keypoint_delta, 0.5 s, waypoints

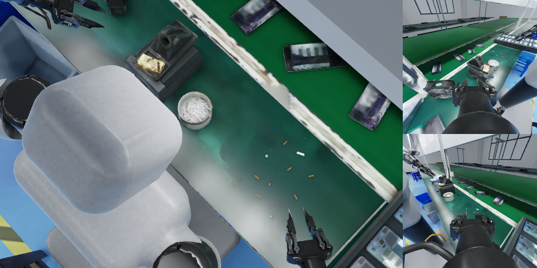R 205 1147 134, -12 51 85, 99 -1 14, 29. L -233 1130 586, 76 65 -3, -4 0 -100, 36. Camera 1284, 0 97 26, 100 0 0

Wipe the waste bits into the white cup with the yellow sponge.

R483501525488507490478506497 L519500490489503488499504478
